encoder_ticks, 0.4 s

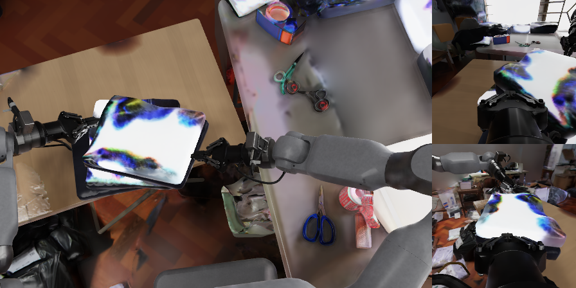R joints -136 -46 72 103 82 15 -17, 473 37 128, 22 87 -44, 97 -24 0, 0. L joints 17 -41 1 -62 -28 11 74, 615 270 125, 34 -79 -50, -92 -39 -1, 0. Camera 114 6 1187, 34 -4 -94, -12 -99 0
495,1520,2864,3219,2980,2220,1859,0,2240,1586,2062,1348,1731,2173,2892,0

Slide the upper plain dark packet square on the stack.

496,1556,2842,3252,2958,2215,1894,0,2179,1568,2122,1477,1706,2080,2956,0
